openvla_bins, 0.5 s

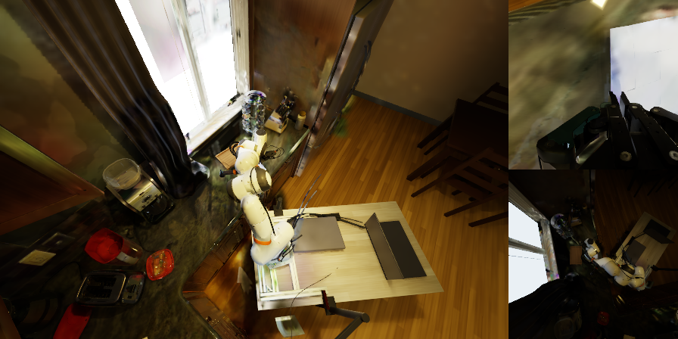R 40 -58 1495, 0 54 84, -80 51 -32, 9. Camera 1267, 0 -54 -84

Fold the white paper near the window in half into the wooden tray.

103 93 69 128 153 168 0
